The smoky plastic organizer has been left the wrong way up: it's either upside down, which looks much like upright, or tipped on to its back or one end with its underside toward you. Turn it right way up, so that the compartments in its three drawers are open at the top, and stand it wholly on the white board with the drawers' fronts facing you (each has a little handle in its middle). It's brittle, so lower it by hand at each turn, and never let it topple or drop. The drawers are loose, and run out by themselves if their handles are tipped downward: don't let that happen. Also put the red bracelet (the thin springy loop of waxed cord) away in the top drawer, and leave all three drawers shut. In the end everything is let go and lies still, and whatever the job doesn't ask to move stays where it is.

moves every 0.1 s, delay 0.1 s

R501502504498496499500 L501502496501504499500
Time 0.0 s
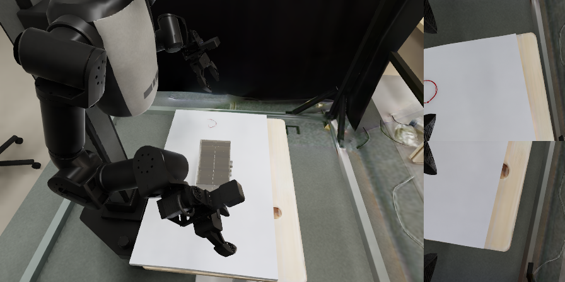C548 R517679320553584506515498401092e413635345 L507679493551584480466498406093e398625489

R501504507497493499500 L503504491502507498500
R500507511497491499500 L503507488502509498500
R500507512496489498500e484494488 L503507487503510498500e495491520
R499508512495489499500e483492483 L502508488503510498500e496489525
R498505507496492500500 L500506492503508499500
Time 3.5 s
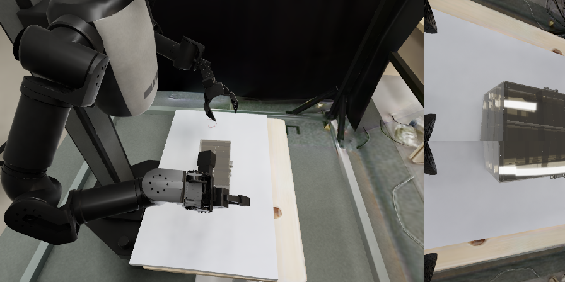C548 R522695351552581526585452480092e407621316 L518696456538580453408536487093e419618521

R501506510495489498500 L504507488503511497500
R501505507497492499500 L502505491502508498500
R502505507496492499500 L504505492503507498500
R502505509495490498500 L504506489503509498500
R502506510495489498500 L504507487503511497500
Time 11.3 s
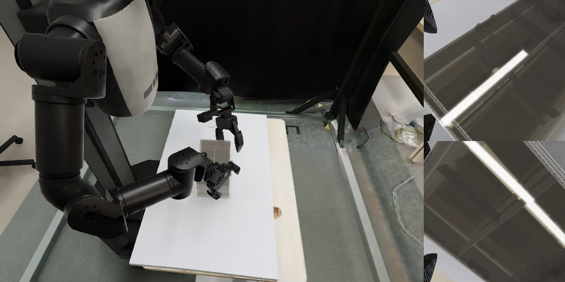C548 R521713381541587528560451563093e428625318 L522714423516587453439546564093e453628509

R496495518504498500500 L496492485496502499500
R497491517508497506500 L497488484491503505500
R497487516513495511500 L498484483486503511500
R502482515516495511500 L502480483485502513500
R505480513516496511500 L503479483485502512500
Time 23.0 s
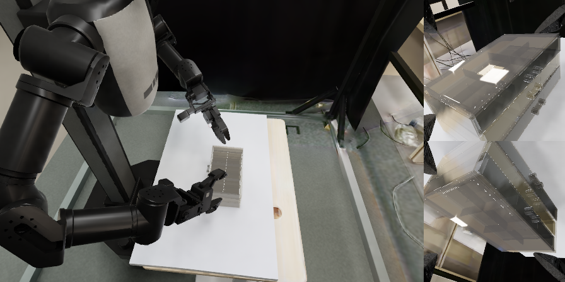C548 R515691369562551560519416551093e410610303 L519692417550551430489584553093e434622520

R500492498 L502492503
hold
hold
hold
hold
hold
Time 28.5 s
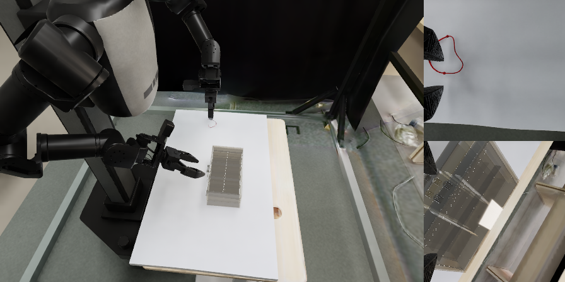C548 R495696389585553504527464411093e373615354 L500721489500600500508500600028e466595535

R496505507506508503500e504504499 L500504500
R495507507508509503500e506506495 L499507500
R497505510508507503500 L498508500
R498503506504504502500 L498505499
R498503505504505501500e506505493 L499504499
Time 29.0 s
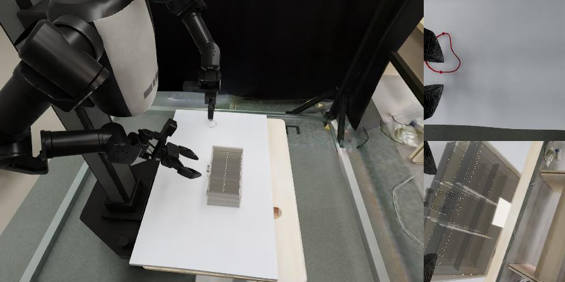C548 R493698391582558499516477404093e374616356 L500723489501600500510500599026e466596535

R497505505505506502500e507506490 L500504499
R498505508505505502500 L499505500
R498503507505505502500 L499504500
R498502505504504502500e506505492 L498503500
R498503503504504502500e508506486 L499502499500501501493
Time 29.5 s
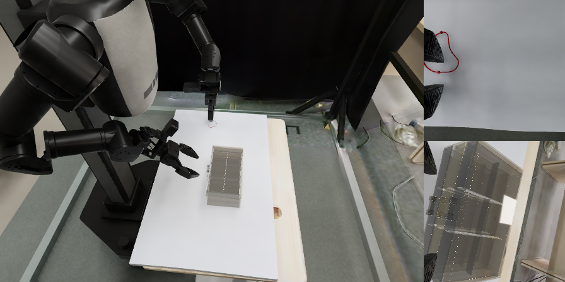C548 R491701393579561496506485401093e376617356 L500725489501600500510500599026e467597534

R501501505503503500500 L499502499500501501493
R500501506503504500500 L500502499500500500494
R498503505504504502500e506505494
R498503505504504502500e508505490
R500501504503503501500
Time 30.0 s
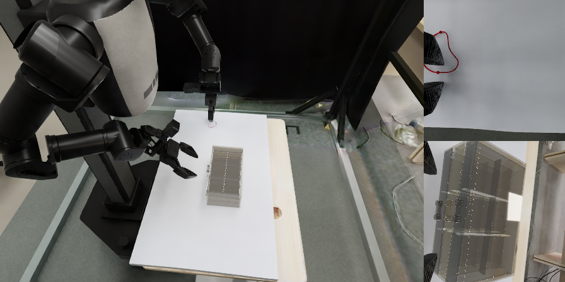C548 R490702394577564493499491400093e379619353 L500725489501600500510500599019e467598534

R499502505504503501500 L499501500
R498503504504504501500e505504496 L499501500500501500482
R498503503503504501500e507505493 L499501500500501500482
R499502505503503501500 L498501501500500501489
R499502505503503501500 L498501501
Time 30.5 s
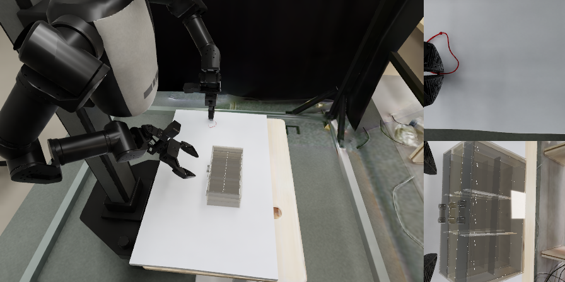C548 R489704395575566493492498400093e381621350 L500725489501600500511500599002e467598534

R499502503503503501500 L499501501
R499502502e506504494 L499501501
Re506504492 L499501501
R501499502 L499501501
R500499502 L499501501
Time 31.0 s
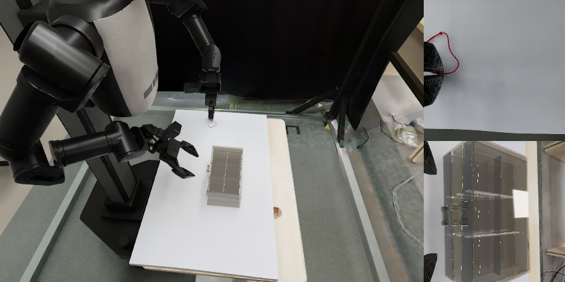C548 R489705396574567492489500401093e382622350 L500725489500600500511500599002e467598534

L499501501
L499501501
L499501501
L499501501
L499501501
L499501501
L499495501
L499489501
L499477491500504500500
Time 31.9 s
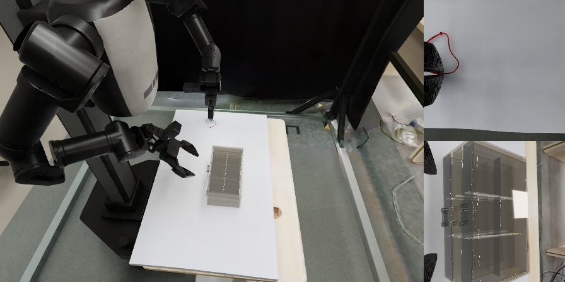C548 R489704396574567492489500401093e382622350 L500724489500600500510500599002e467597534

L499468482500507499500
L499461469499510499500
L498459463499513500500
L499457459499514500500
L499457458499514499500
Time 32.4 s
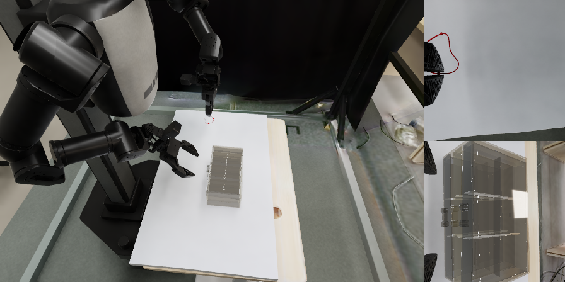C548 R489704396574567492489500401093e382622350 L498707478499600501526499597002e469593535

L499457458499515499500
L498458458499515499500
L500464464498512499500
L499470470498510499500
L501483484499506499500
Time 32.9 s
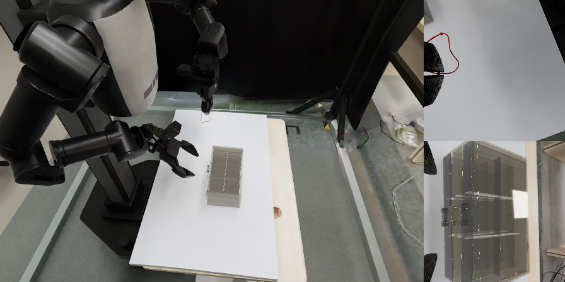C548 R489704396574567492489500401093e382622350 L496687458500600501549500587002e476594531

L501494492
hold
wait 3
R503500499500500500488 L501500498
R506501498500499500488 L501501495
R510501497500499500473 L500502491
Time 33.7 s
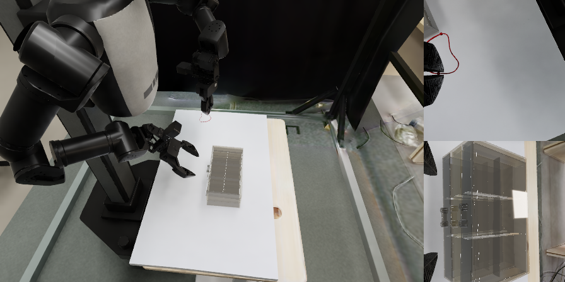C548 R490704396574567493490500401088e383622349 L496685456500600499551500586002e478594529

R513500494499499500478e513507490 L499503487
R510499496500500500485e512506488 L498503491
R509498499500499499485 L498503491
R508499501500499500489 L499504489
R507500499500500500492 L498504489
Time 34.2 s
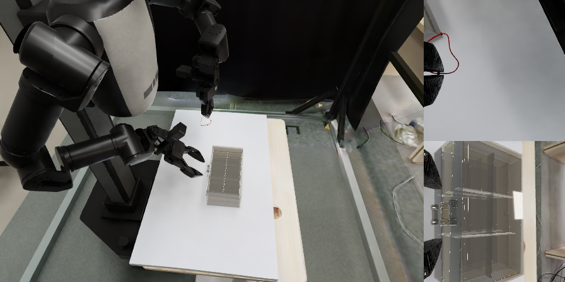C548 R494705395574567493491499400057e388625346 L496686450501600499551500586002e480597525

R508499499500500499493 L498504490
R509500499e510505494 L499504488
R508501499e511505493 L498503489
R507500500500500500492 L498503490
R505500501501500500493 L498504488
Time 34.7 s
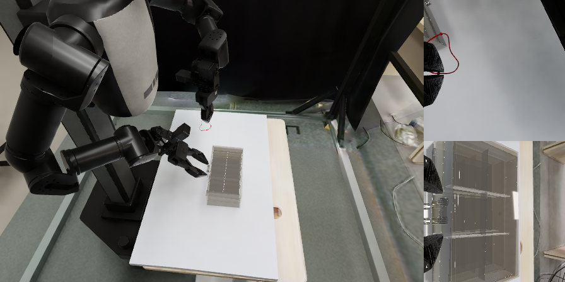C548 R497705394574567493491499400050e391626344 L496687445501600499551500586002e482600521

R504500500501500500495 L498504490
R503500500500500500484 L498504490
R502500499500500500485 L499504488
R502499499500501500489e506502494 L498503489
R502499499500501500493e507502493 L498503490
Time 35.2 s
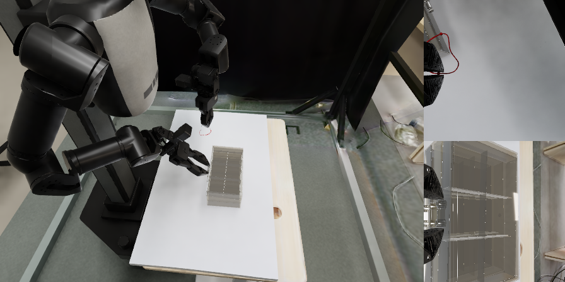C548 R498705394574567494491500400035e392627344 L496689439501600499551500586002e484603517

R502499500500500500493 L498504489
R500499500500500500493 L498504490
R495499501 L498504490
R491499501 L499504488
R491499501 L498503489
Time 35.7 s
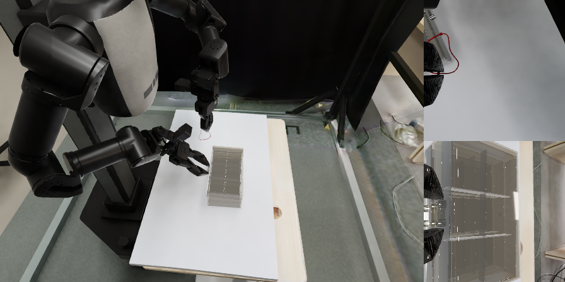C548 R498705394574567493491500400035e392627343 L496690434501600499551500586002e486606513

R490499501 L498504490
R488499501 L499505489
R489499502 L499504490
R490499502 L499503491
R489499501 L499503491
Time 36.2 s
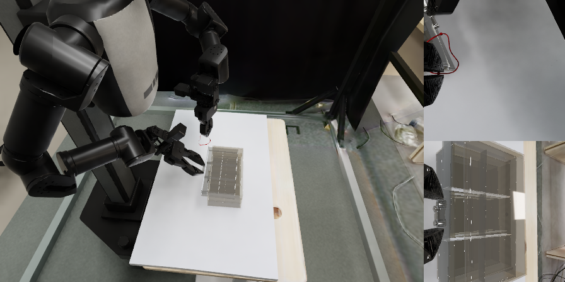C548 R493705395574567493491500400035e390625342 L495691428500600499551500586002e488608508

R489499501 L499504490
R493499501 L499503494
R494499501 L499503495
R493499501 L499503494
R492499501 L499503493
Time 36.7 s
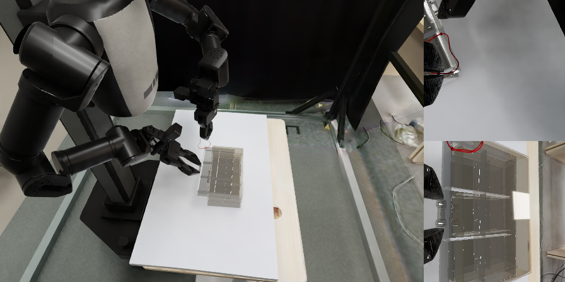C548 R489705395574567493491500400035e388624342 L495692424500600499551500586002e489610504

R492499501 L499502494
R493500501 L499502495
R494500501 L499502496
R494500501 L500503496
R494500501 L500503496
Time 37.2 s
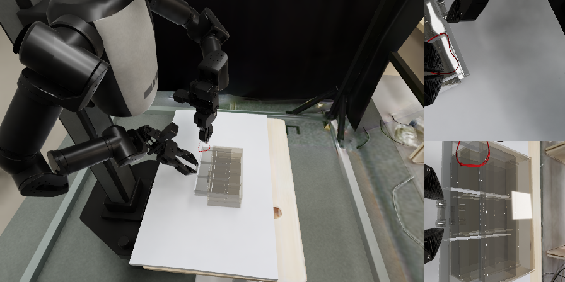C548 R486705395574567493491500400035e386623341 L495693421500600499551501586002e489611501

R494500501 L499502497
R494500501 L499502497
R494500501 L499502497
R494500501 L499502496
R494500501 L500502497
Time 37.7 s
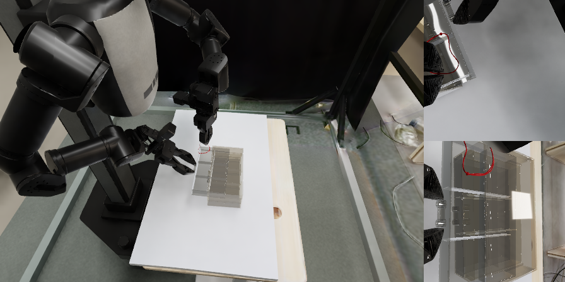C548 R484705396574567493491500400035e385622341 L495693419500600499551501586002e490611499

R493500501 L500502498
R493500501 L500502498
R494500501 L499502498
R495500501 L499501498
R496500501 L500501500
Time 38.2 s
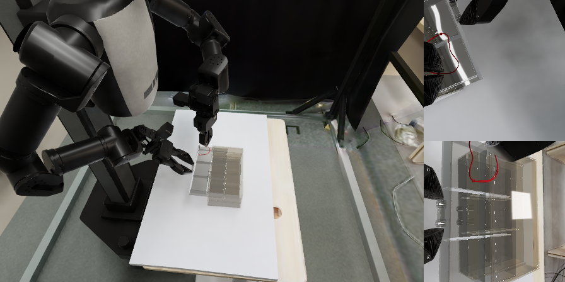C548 R482705396574567493491500400035e384621341 L495694417500600499551501586002e490612498

R497500500
R498500500
hold
hold
hold
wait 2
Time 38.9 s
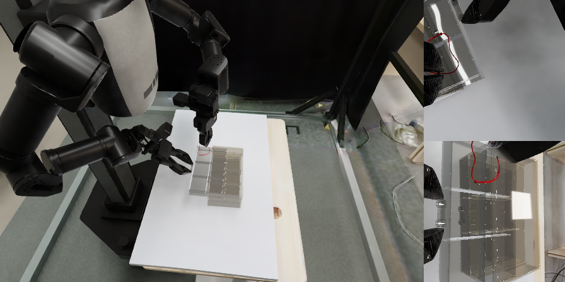C548 R481705396574567493491500400035e384621340 L495694417500600499551500586002e490612498

hold
L499503501
L499506501
L498510502
L498511503
L497511502
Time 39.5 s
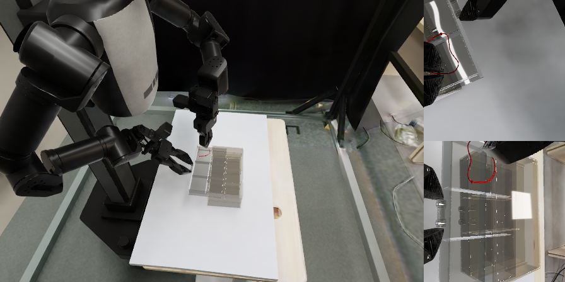C548 R481705396574567493491500400035e384621340 L495697418501600499550500586002e489613498

L498510501
L499509501
L499508500
L499505499501500500514
L498503499500500500508
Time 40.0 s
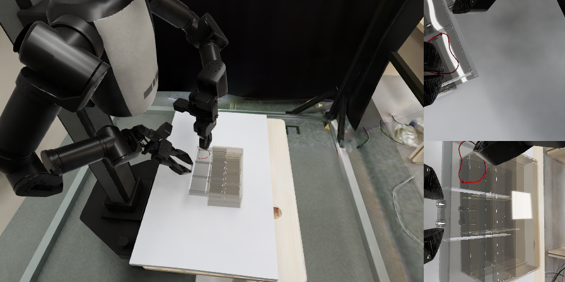C548 R481705396574567493491500400035e384621340 L494702419501600500550500587003e488614497

L499501499500500500507
hold
hold
hold
hold
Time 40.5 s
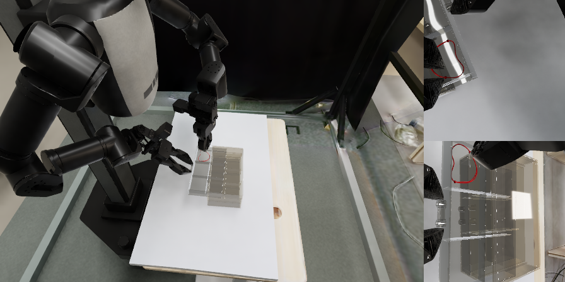C548 R481705396574567493491500400035e384621340 L494702418501600500550500587010e488614497

L500498500
L500496500
L500487500
L501479499
L506471505499500500528
L510467512499500500528
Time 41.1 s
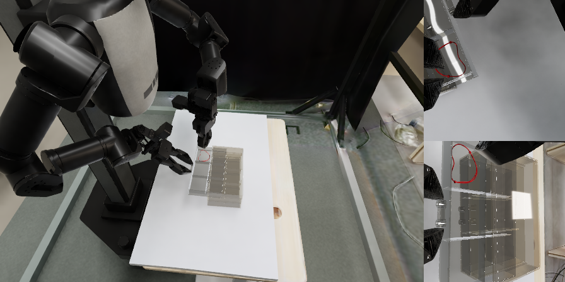C548 R481705396574567493491500400035e384621340 L494696419500600501550499587013e489612499

L514465518499500499540
L514464520499500499540
L513469517499501499540
L512474514499501499538
L506485507500500499525e505486508
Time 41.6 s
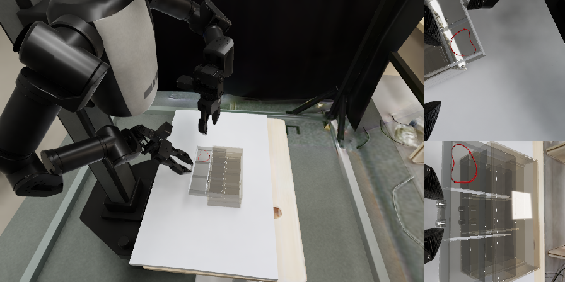C548 R481705396574567493491500400035e384621340 L499679428500600500550500586079e491604507

L503494502500500499514e504491503
L499499500500501500505
L499500500
hold
hold
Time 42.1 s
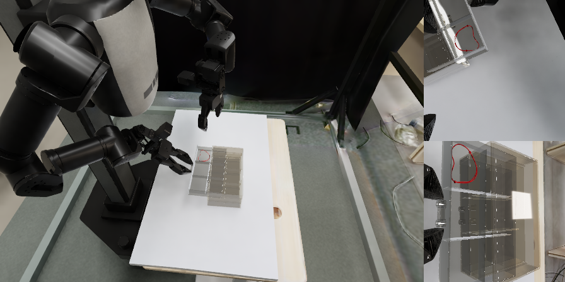C548 R481705396574567493491500400035e385621340 L500678429501600501550499586093e492601509

R504500500
R508500499
R513500499
R516499499
R512499499
R511499499
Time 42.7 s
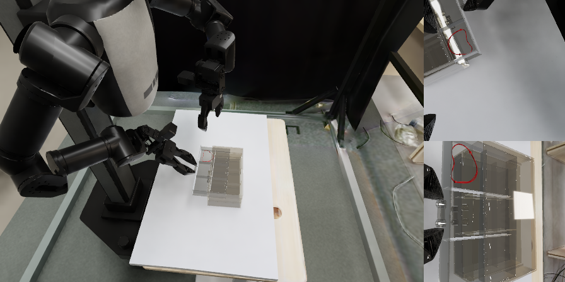C548 R486705395574567493491500400035e387623341 L500678429500600500551499586093e492601509

R514499499
R512499499
R512499499
R514500499
R512499499
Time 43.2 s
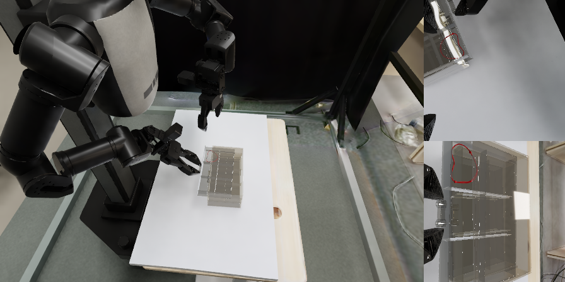C548 R490705395574567493491500400035e389625341 L500678429500600500551499586093e492601509

R512499499
R514500499
R511499499
R509499499
R510500499
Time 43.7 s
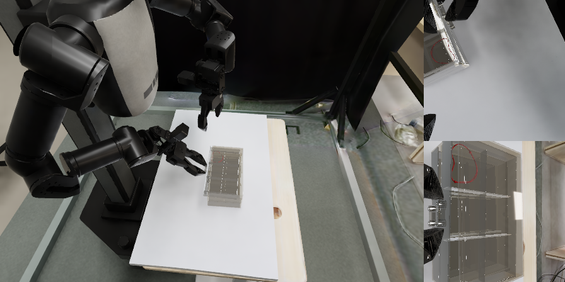C548 R496705394574567493491500400035e392626342 L500678429500600500551499586093e492601509

R511500499
R510500499
R507500500500500500506
R505500500
R501498499500500500514
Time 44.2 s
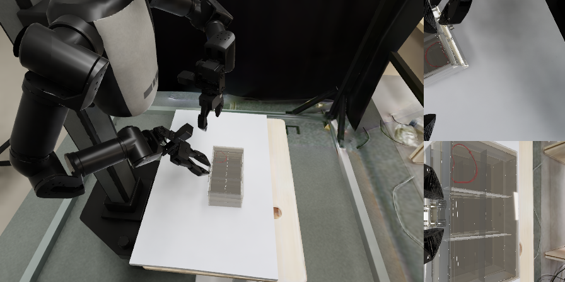C548 R499705394574567493492500400035e394628342 L500678429500600500551499586093e492601509

R499497499500501500512e503500494
R491491500500501500526e497496492
R484485502500499500520
R484487503500499500531
R488492501499499500523
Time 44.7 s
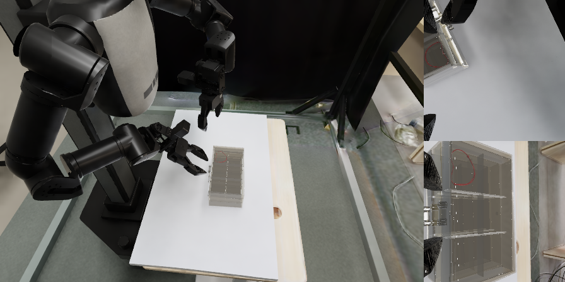C548 R496700395574567493491500400065e392626340 L500678429500600500551499586093e492601509

R493495500500500501526
R495497500500500501517
R497499499499500500510
R497502499
R498502499
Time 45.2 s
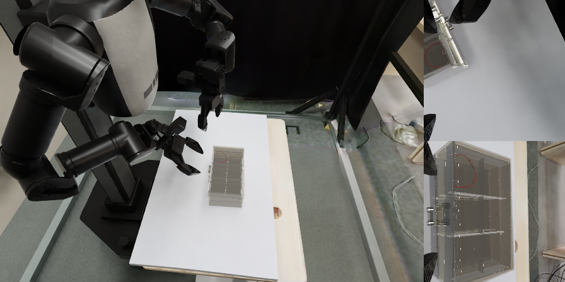C548 R494698395574567493491500400092e391625339 L500678429500600500551499586093e492601509

R498502499
R498502499
R498502499
R498502499
hold
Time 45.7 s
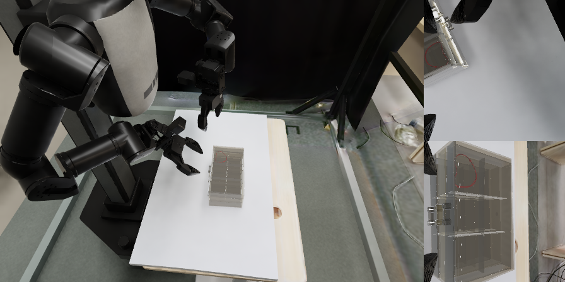C548 R494698395574567493491500400092e391625339 L500678429500600500551499586093e492601509

hold
hold
hold
hold
hold
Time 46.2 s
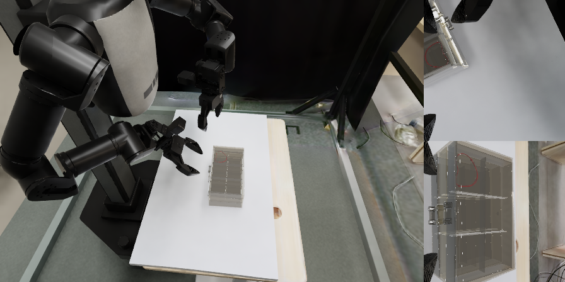C548 R494698395574567493491500400092e391625339 L500678429500600500551499586093e492601509

hold
hold
hold
hold
hold
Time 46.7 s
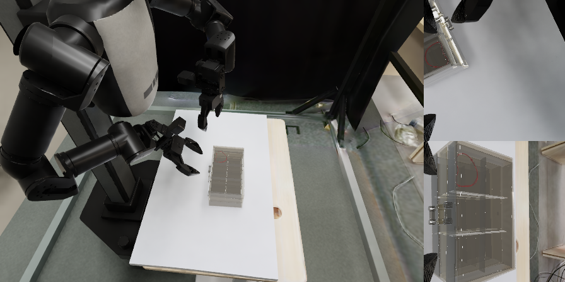C548 R494698395574567493491500400092e390625339 L500678429500600500551499586093e492601509

done
